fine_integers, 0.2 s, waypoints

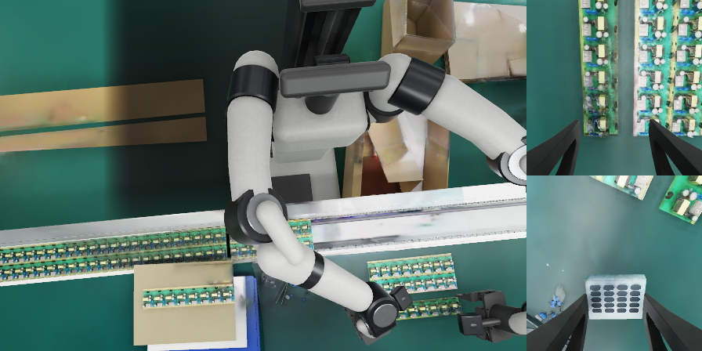R 496 77 91, 1 -1 -100, 92 38 1, 43. L 523 349 88, 0 -30 -95, -100 0 0, 55. Base. Camera 270 -138 919, -16 2 -99, 9 100 0
49594,7654,9098,17344,26020,-22,4347,52335,34945,8799,20501,-20584,3146,5519,0,0,0

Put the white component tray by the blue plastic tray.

49464,7799,9223,17369,26115,-16,0,52347,34948,8800,20503,-20586,3149,5539,0,-3,-5
